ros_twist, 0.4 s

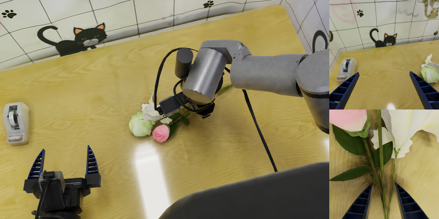R 439 -136 17, 10 2 -99, 97 21 11, 43. L 345 215 149, 96 -15 -25, -16 -99 0, 102. Camera 123 30 928, 33 -8 -94, -24 -97 0

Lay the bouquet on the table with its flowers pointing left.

right_twist: {linear: {x: -0.001, y: 0.001, z: -0.002}, angular: {x: 0.00, y: 0.00, z: -0.01}}
right_gripper: {position: 0.000}
left_twist: {linear: {x: 0.000, y: 0.000, z: 0.000}, angular: {x: 0.00, y: 0.00, z: 0.00}}
left_gripper: {position: 0.102}
